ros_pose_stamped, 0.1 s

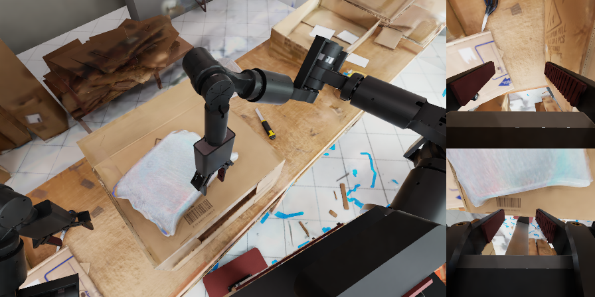R 282 43 445, -5 10 -99, 26 -96 -11, 60. L 371 478 319, -1 1 -100, 5 -100 -1, 86. Camera 28 137 1110, 45 -23 -86, -46 -89 0
right_pose: {position: {x: 0.2820, y: 0.0427, z: 0.4447}, orientation: {x: -0.990, y: -0.134, z: 0.016, w: 0.051}}
right_gripper: {position: 0.0604}
left_pose: {position: {x: 0.3714, y: 0.4779, z: 0.3189}, orientation: {x: -1.000, y: -0.024, z: 0.004, w: 0.003}}
left_gripper: {position: 0.0856}

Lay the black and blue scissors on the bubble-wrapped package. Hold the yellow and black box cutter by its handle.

right_pose: {position: {x: 0.3189, y: 0.0210, z: 0.4426}, orientation: {x: -0.986, y: -0.142, z: 0.029, w: 0.087}}
right_gripper: {position: 0.0622}
